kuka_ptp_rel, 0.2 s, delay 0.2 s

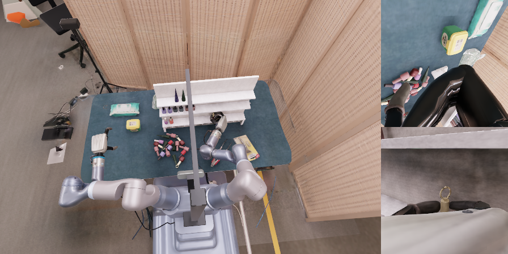R joints 56 -122 37 -56 -22 88 11, 541 -158 134, 84 55 0, 55 -84 0, 11, tips -9 96 109, -30 111 138, -36 77 107, -45 70 82, -59 66 69. L joints -8 -63 -6 -89 80 85 -1, 357 453 216, 57 -45 -69, 81 22 54, 98, tips 2 68 139, 12 151 147, 21 79 91, 37 76 80, 50 77 62. Camera -143 14 1289, 46 -1 -89, -4 -100 0

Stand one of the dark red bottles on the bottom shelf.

R: PTP_REL {A1 -0.06, A2 0.04, A3 -0.05, A4 -0.12, A5 -0.03, A6 0.06, A7 0.02}
R: GRIP(27.9)
L: GRIP(98.0)
